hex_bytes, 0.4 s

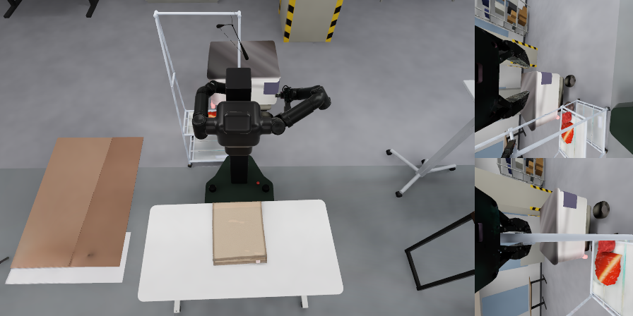R -12 1582 1789, -8 50 86, -100 -1 -9, 17. L 329 1577 1615, -4 71 71, -100 1 -6, 66. Camera 1807, -1 84 55, 100 1 0

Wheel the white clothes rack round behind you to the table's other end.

7F691C81877C8027A9FFF8008008008008008004C0
